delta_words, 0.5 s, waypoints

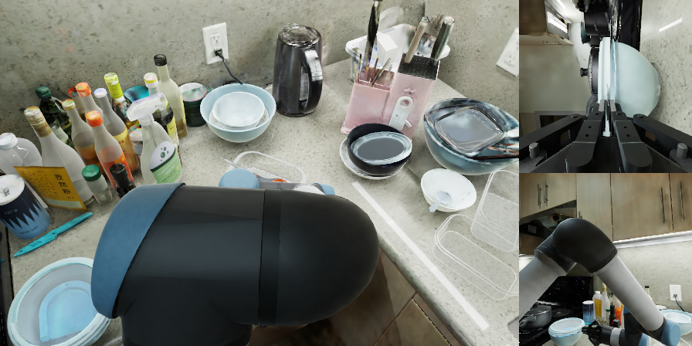R -261 674 318, -89 0 -46, 0 100 0, 4. Camera 766, 0 76 66, 100 0 0

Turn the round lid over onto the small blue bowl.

R right 1 down 2 near 1 close 1
